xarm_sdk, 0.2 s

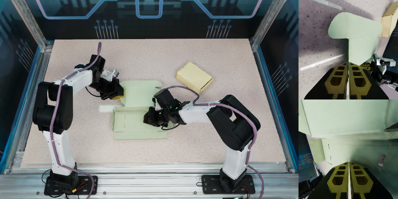R 271 14 14, 14 63 -76, 0 -77 -64, 0. L 379 123 59, 5 -63 -78, 1 -78 63, 1. Camera -163 7 951, 50 -1 -86, -1 -100 0
right.set_servo_cartesian([270.5, 13.7, 13.7, -140.3, -6.3, -5.2])
right.set_gripper_position(0)
left.set_servo_cartesian([379.0, 123.3, 58.6, 141.0, -1.6, 2.2])
left.set_gripper_position(11)

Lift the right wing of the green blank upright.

right.set_servo_cartesian([267.6, 8.5, 7.9, -141.8, -5.6, -5.0])
left.set_servo_cartesian([379.4, 122.8, 59.7, 140.3, -1.8, 1.8])
left.set_gripper_position(0)
